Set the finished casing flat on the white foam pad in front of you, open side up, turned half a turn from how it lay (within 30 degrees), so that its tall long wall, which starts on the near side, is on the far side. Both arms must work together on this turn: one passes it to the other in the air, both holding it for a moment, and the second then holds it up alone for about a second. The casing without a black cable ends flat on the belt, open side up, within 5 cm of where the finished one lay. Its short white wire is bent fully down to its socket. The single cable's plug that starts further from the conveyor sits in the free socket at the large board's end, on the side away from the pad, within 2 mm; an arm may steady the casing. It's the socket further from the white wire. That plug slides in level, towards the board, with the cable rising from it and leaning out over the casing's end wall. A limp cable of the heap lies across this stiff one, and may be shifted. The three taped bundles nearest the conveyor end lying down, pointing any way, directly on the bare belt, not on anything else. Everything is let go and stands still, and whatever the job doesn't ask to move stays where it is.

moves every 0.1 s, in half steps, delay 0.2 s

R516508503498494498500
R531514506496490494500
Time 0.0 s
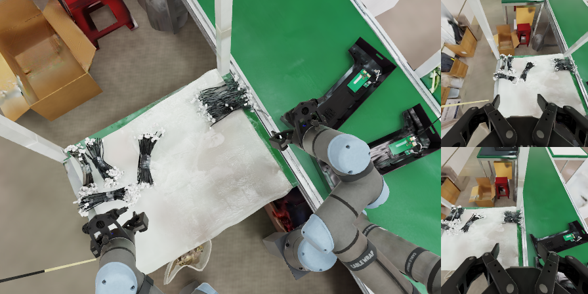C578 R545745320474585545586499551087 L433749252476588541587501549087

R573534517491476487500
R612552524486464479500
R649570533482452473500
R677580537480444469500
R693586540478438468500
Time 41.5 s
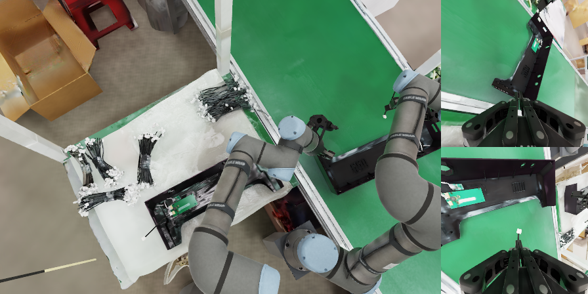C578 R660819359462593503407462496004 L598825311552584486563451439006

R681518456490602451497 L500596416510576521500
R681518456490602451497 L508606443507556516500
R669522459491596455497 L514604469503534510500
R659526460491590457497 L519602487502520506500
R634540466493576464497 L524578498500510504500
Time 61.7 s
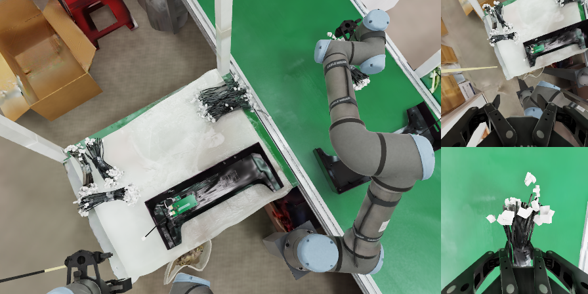C578 R625837413500600501586500551045 L427753210500600501598500518087

R512558505
R506536502
R504524498498500500523
R502516496498500500524
R502512496498500500523
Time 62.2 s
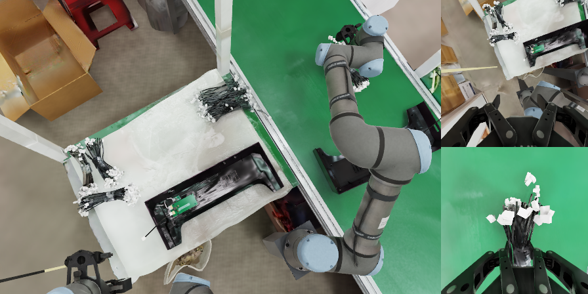C578 R627846415500600501586500551045 L427753210500600501598500518087

R500510496498500500524
R500508496498500500523
R500506496498500500511
R500504498
hold
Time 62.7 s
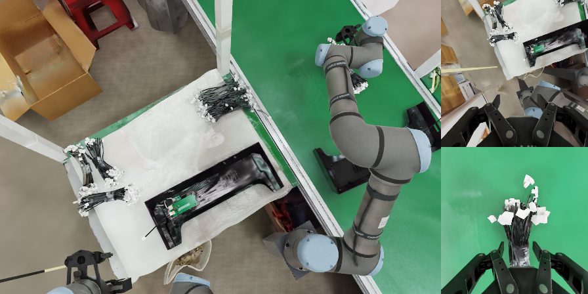C578 R628847415500600500586500551068 L427753210500600501598500518087

hold
hold
hold
R500496502
hold
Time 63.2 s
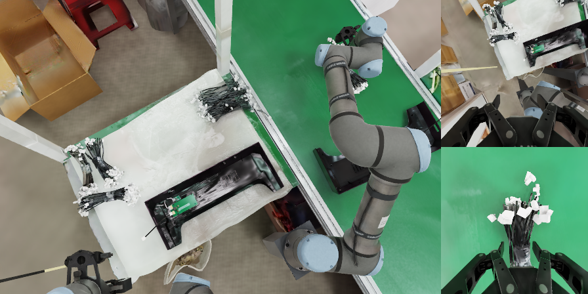C578 R628848414500600499586501551068 L427753210500600501598500518087

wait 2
R500484500
R498468500
R496428498
R494390496
R471374482
R450366470
R408388445
R372412423
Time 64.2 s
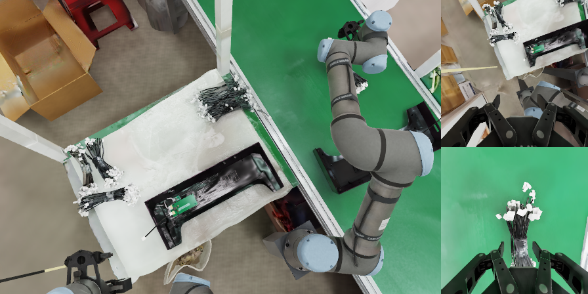C578 R626835413500600500586501551068 L427753210500600501598500518087

R340440402
R319458387
R307468380
R300474374
R296478373
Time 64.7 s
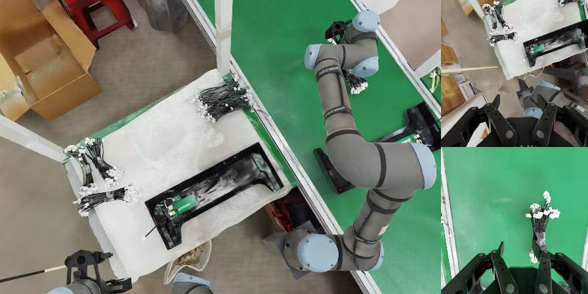C578 R604823401500600500586500551068 L427753210500600501598500518087

R296478371
R296480371500500500495
R296480371500500500495
R296480371500500500494
R296480371
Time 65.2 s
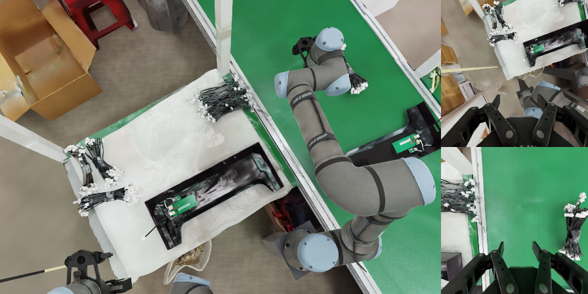C578 R574820382500600500586500551068 L427753210500600501598500518087

R296480371500498500495
R296480371
R296482371500494500500
R296484371500490498500
R296486369500486498500
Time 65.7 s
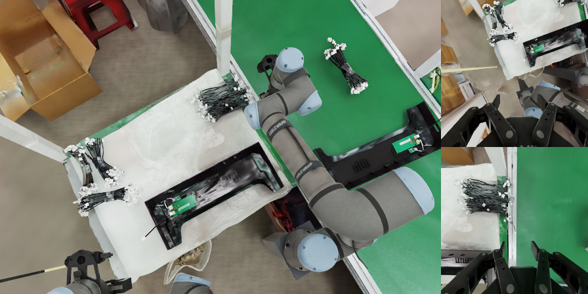C578 R543816364500600500586500551062 L427753210500600501598500518087

R296488369500480498500
R296488369500476500500
R296490369500472500500
R296492369500466500500
R296494369500462500500
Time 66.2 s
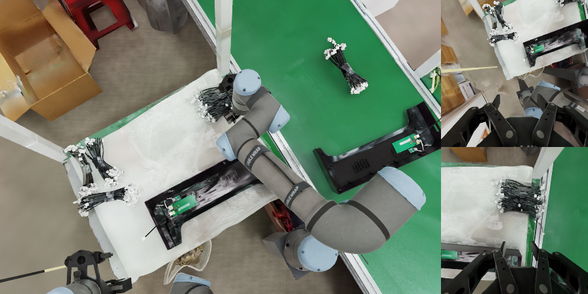C578 R512814345500600500581500559061 L427753210500600501598500518087

R296494371500456500500
R296498371500452498500
R296500371500446498500
R294500371500444498500
R294502371500440498500
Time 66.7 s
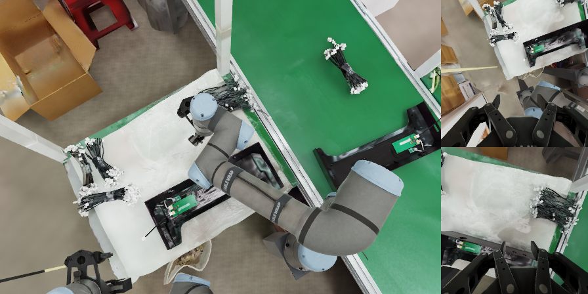C578 R481813326500600500566500575061 L427753210500600501598500518087

R294502369500440500500
R294502369500440500500
R294502369500440500500
R294504369500438498500
R296504369500438498500
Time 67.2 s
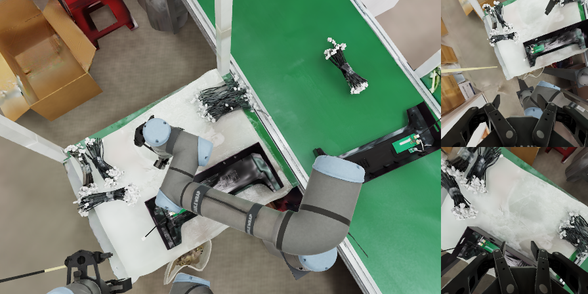C578 R450813307500600501540500592061 L427753210500600501598500518087

R296504369500438498500
R296504371500438498500
R308504378500444500500
R323504387500448500500
R359504410500458500500
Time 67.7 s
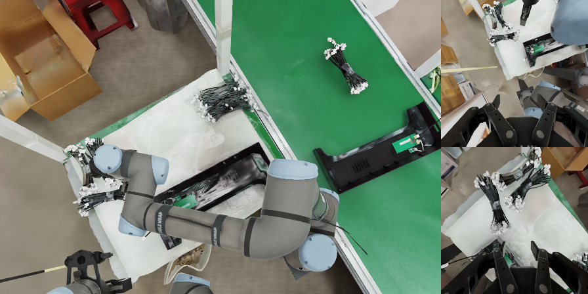C578 R419813288500600500509500600061 L427753210500600501598500518087

R393504430500468498500
R430504453500478498500
R460504471500486498500
R479504484500492498500
R489504491
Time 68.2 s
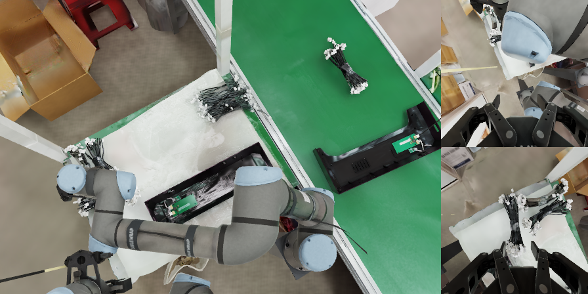C578 R401813277500600500491500600061 L427753210500600501598500518087

R496504494
R498504496
R500504498
hold
hold
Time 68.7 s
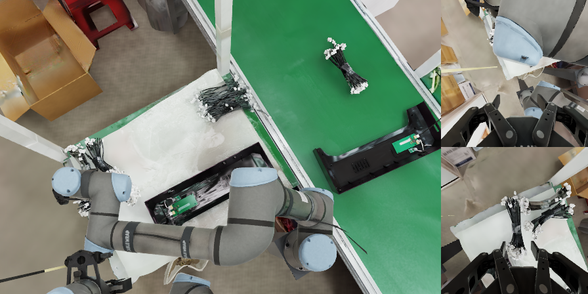C578 R399813276501600500489500599061 L427753210500600501598500518087

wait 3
R494512498
R490526499
R474560496
R459590493
R455614493
R455626493
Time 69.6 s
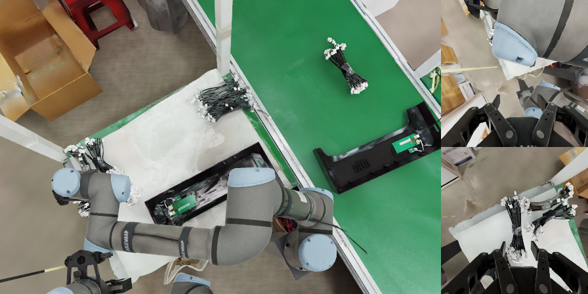C578 R398818276501600500489500599061 L427753210500600501598500518087

R466622495
R478614498
R488594499
R494574498
R498548498
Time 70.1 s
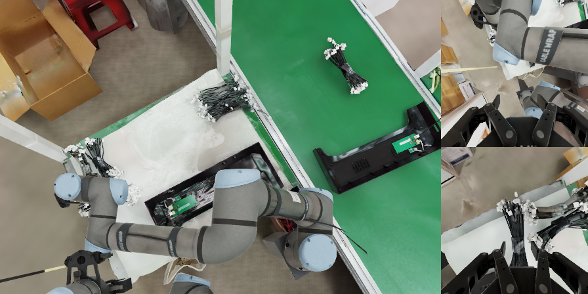C578 R392835275501600500489500599061 L427753210500600501598500518087

R498528498
R500516500
R500508500
R500502500500502502460
R500496500500502502460
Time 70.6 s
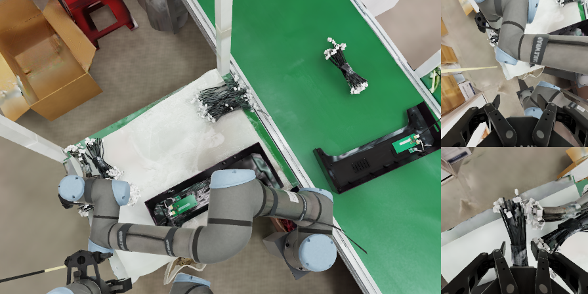C578 R392841275501600500489500599061 L427753210500600501598500518087

R500496500500500500460
R500494500
R500492500500500500460
R498492500500500500460
R498492500500500502461
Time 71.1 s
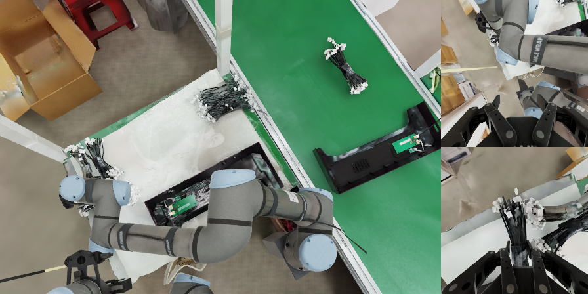C578 R392842275501600500489500599039 L427753210500600501598500518087

R498492500500500502461
R498492500500500502461
R498494500
hold
hold
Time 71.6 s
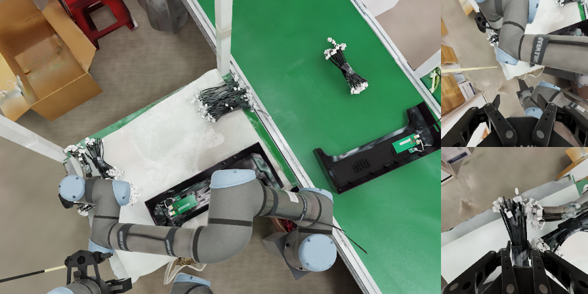C578 R392841275500600500489500599039 L427753210500600501598500518087

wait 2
R502492494
R503480488
R507450479
R508422471
R512392475
R515368483500502500490
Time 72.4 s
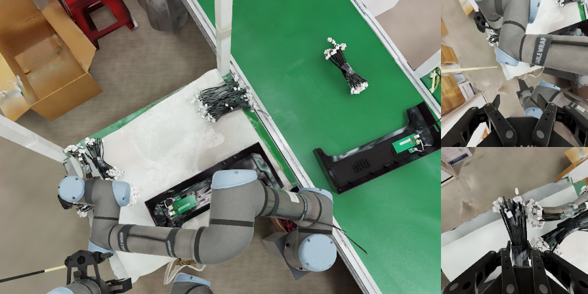C578 R393837273500600500489500599039 L427753210500600501598500518087

R543376509500512500490
R571390533500520500490
R613422568500532500490
R649450595500542500490
R675470613500550500490
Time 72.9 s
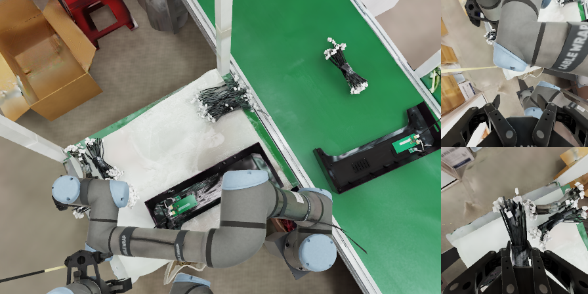C578 R398820274500600500494500600039 L427753210500600501598500518087

R688482624500554500490
R696488630500556500490
R698492632500556500490
R700494634500556500490
R700494634498556500490
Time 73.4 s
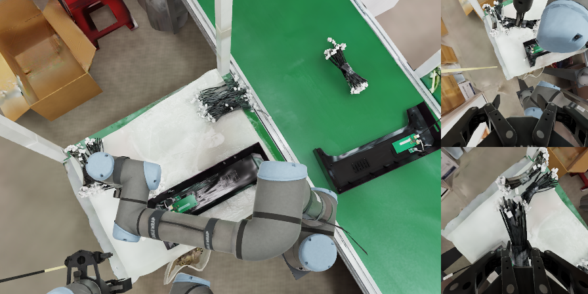C578 R425816291500600500521500598039 L427753210500600501598500518087

R700494634498556500490
R702494631498558500490
R702494631500558500490
R702496631500558500490
R702496631500556500490
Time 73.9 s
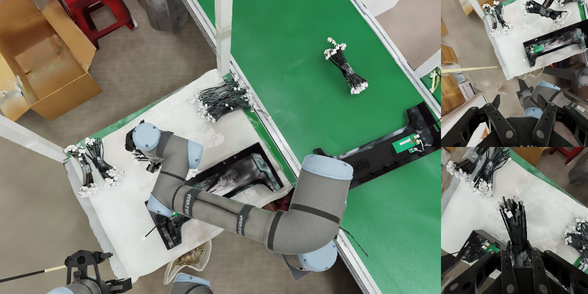C578 R455815312500600500548500588039 L427753210500600501598500518087

R702496631500554500490
R702498629500550500490
R702498629500546500490
R704500627500542500490
R704502625500538500490
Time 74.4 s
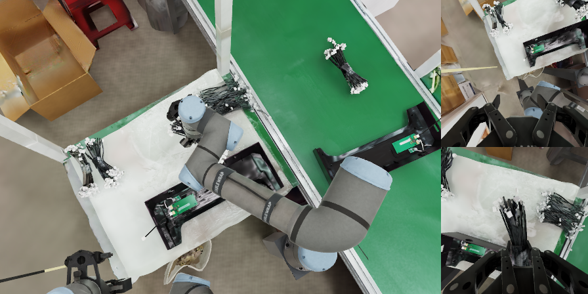C578 R485814331500600500571500571038 L427753210500600501598500518087

R706504625500534500490
R706506623500530500490
R708510621500524500490
R710512621500520500490
R709516619500516498490
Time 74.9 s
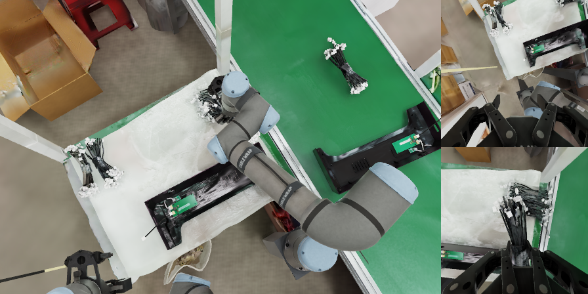C578 R515814350500600500582500557038 L427753210500600501598500518087

R710516621500512500490
R709516619500508500490
R711518619
R711518617
R711520617
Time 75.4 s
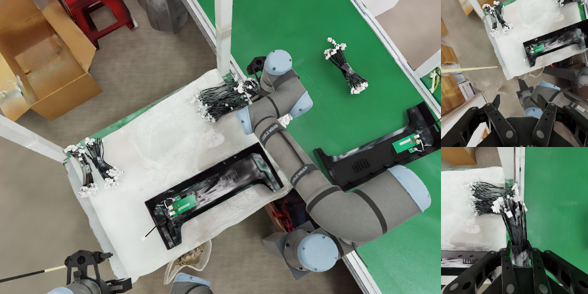C578 R547816368500600500586500551038 L427753210500600501598500518087

R711520615
R711522615
R698534606
R684544599
R650572581
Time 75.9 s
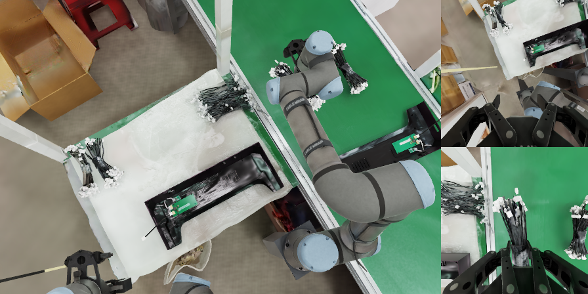C578 R578819386500600501586500550038 L427753210500600501598500518087

R619596565
R586610548
R559616534
R538598521
R521578512
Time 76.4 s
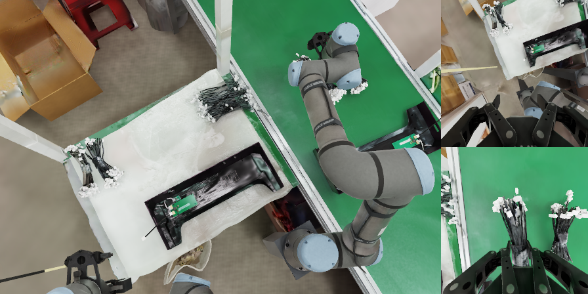C578 R597831396500600500586500550038 L427753210500600501598500518087

R512554503
R506534502
R504520500498500500521
R502512500498500500521
R502508500498500500521
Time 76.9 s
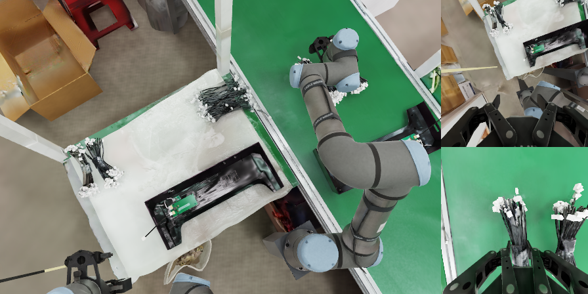C578 R599840398500600501586500550038 L427753210500600501598500518087

R502506500498500500521
R502504500498500500521
R500502500500500500509
hold
hold
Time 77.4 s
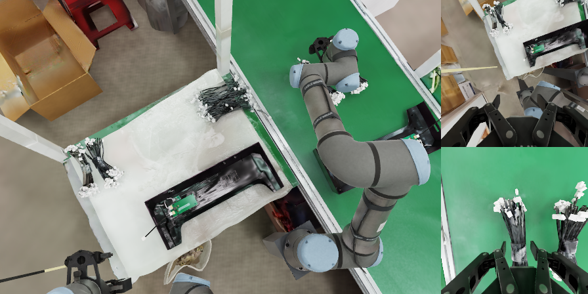C578 R600841398500600500586500550059 L427753210500600501598500518087

hold
R498482498
R498464496
R485428491
R471394484
R425398465
R386412444
R344438425
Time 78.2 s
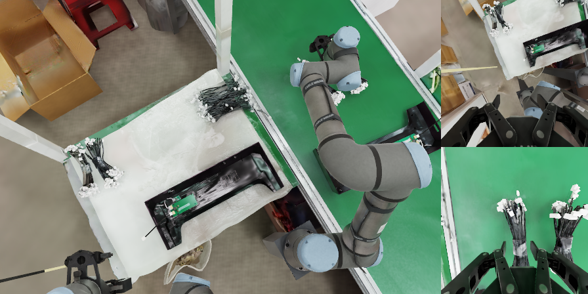C578 R597833396500600500586500550059 L427753210500600501598500518087

R317460407
R300472399
R292480395
R287484391
R285486392
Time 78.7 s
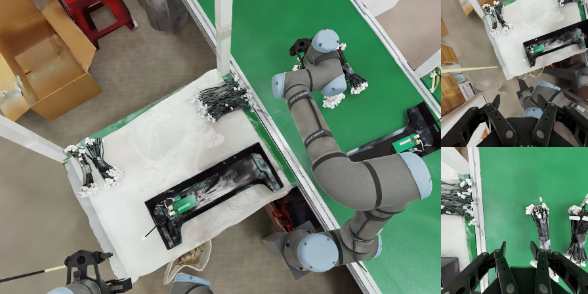C578 R572825385500600500586500550059 L427753210500600501598500518087

R283486392
R283486392
R283488392500500500505
R283488392500500500505
R282488394500500500505
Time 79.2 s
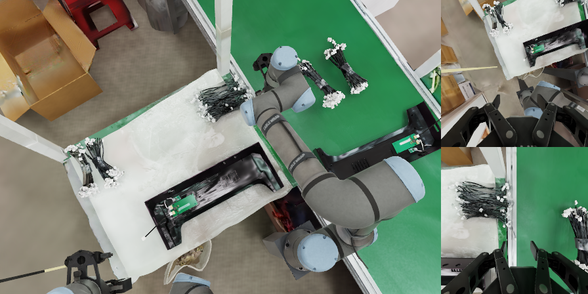C578 R540823369500600500586500550059 L427753210500600501598500518087

R280490396500500500505
R280490396
R280492398
R276492402
R276494402
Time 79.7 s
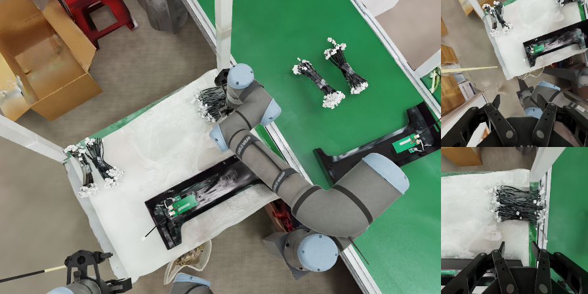C578 R507822353500600500586500550065 L427753210500600501598500518087

R274496404
R274496406
R274498406500498500500
R275498408
R273500409
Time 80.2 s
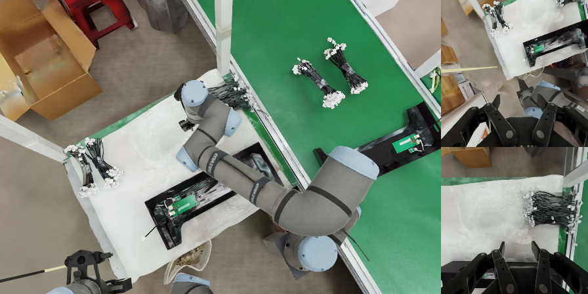C578 R473821340500600500586500550065 L427753210500600501598500518087

R273500409
R273500409
R273500409
R273500409
R273500409
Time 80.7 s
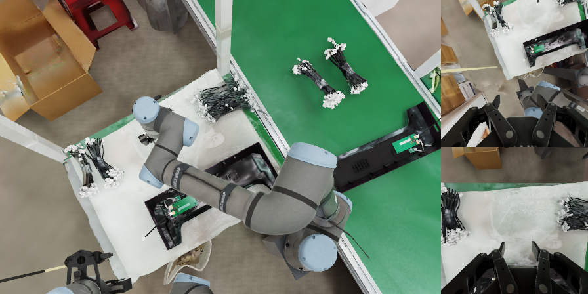C578 R439821326500600500586500551065 L427753210500600501598500518087

R273500409500498500500
R275500408
R289500415
R304500420
R345500435
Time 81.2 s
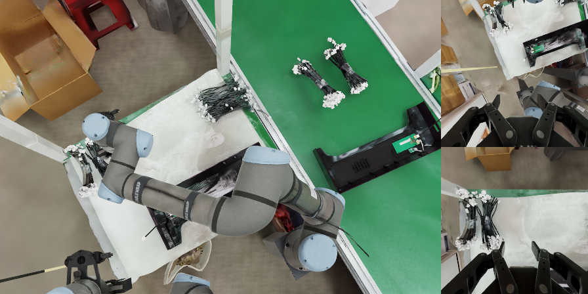C578 R405821313500600500586500552065 L427753210500600501598500518087

R380500449
R423500466
R456500479
R477500490
R490500495
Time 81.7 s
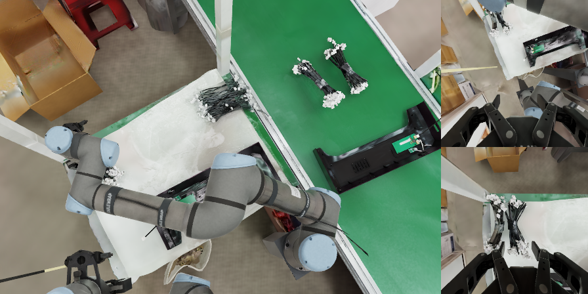C578 R385821305500600500585500552065 L427753210500600501598500518087

R494500496
hold
hold
hold
hold
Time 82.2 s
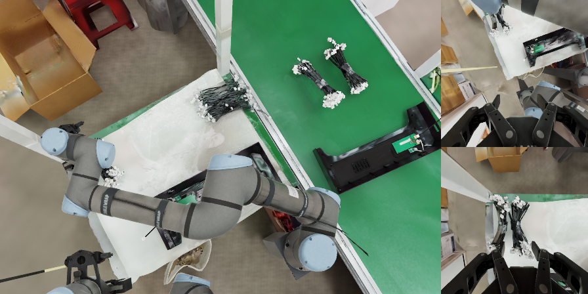C578 R384821305500600500585500552065 L427753210500600501598500518087

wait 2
R502510504498500502500
R502522506496500504500
R505550512491500515500
R505574518488502521500
R505586520484502527493
R508592521482502529493
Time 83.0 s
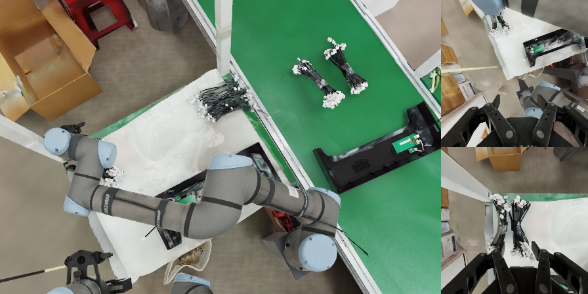C578 R384826305497600498585504552065 L427753210500600501598500518087

R507578518486502525492
R507562516488502521490
R505538512493502515495
R503520508495500508500
R502508504
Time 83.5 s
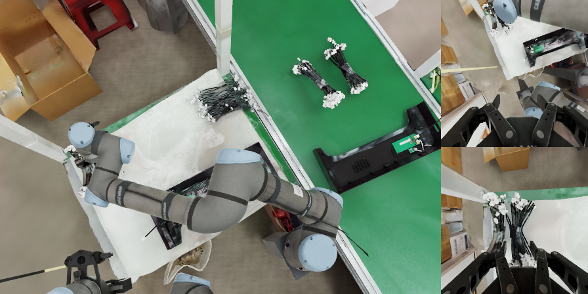C578 R384838308484598490585518550057 L427753210500600501598500518087

hold
hold
hold
hold
hold
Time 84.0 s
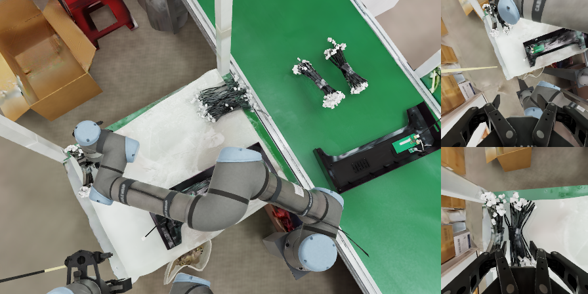C578 R385839308483598489584521550057 L427753210500600501598500518087

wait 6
R498504500
R498506500
R498506500
R498508500
R498508500
R498510500
R498512498
R498514498
R498514498
R498512498
R498514498
R500514498
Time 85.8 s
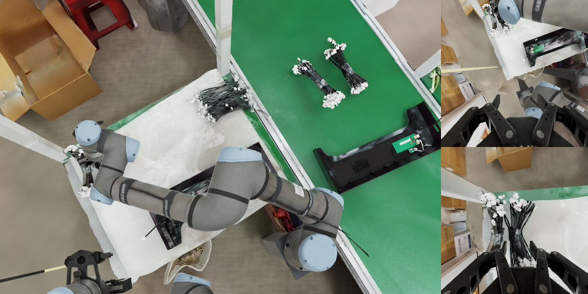C578 R384840308482598489584521550057 L427753210500600501598500518087

R500514498
R498514498
R500516498
R498516498
R498516496
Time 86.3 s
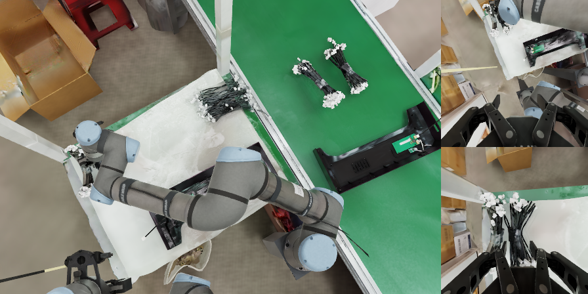C578 R384841308482598489584521550057 L427753210500600501598500518087

R500514496
R500514496
R500514498
R500516498
R498516498
